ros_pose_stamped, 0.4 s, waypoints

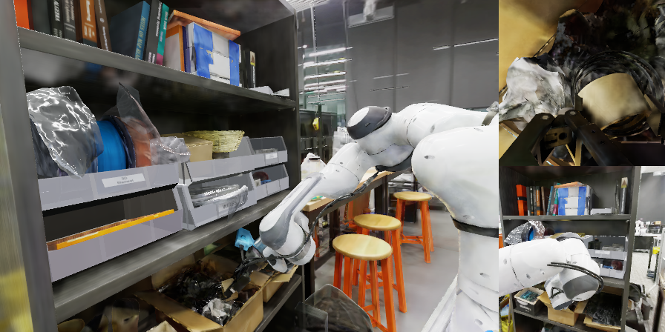R 593 136 143, 41 58 -71, 75 -66 -10, 61. Camera -25 541 624, 76 -64 -11, -65 -76 -5
pose: {position: {x: 0.5934, y: 0.1361, z: 0.1430}, orientation: {x: -0.849, y: -0.364, z: -0.328, w: 0.198}}
gripper: {position: 0.0610}

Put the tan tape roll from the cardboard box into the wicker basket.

pose: {position: {x: 0.5846, y: 0.1231, z: 0.1543}, orientation: {x: -0.854, y: -0.326, z: -0.350, w: 0.205}}
gripper: {position: 0.0211}
